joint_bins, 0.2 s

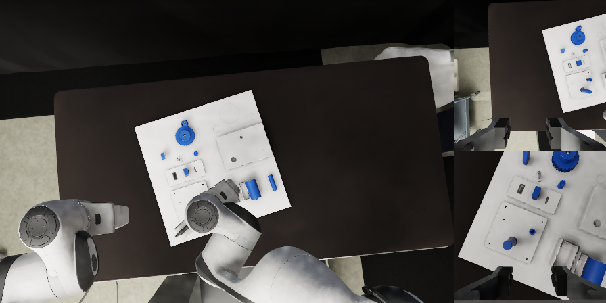R joints 16 15 24 -139 -16 154 63, 369 79 119, 3 0 -100, 58 -82 2, 40. L joints 1 -24 13 -151 8 128 55, 381 350 291, 1 2 -100, -3 -100 -2, 37. Camera 402 23 1285, 10 -1 -99, -10 -99 0

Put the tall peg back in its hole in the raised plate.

141 132 122 134 130 127 167 137 128 128 128 128 128 128 128 119
